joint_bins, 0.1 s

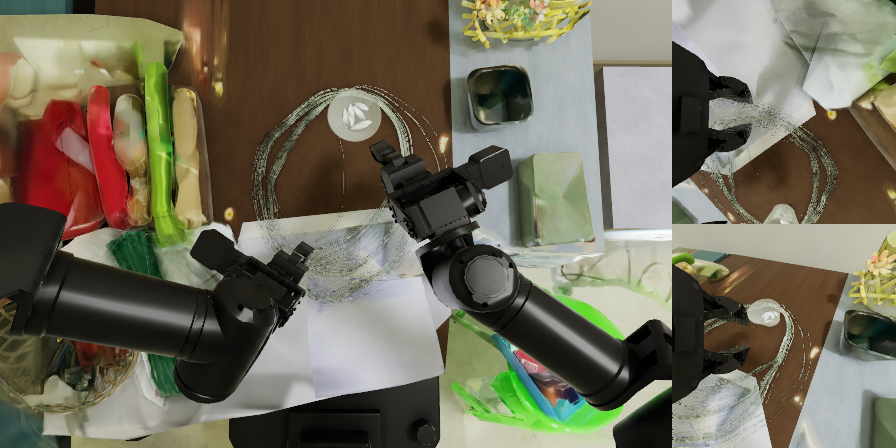R joints -28 -31 59 -100 -127 -30 -55, 485 -81 101, 45 20 -87, -79 -37 -49, 41. L joints -77 25 -128 -115 -156 -57 9, 312 69 32, 21 -12 -97, 81 -53 24, 39. Camera 301 -1 852, 11 0 -99, 0 -100 0

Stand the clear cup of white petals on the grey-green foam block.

128 128 128 128 128 128 128 114 128 128 128 127 128 127 127 0
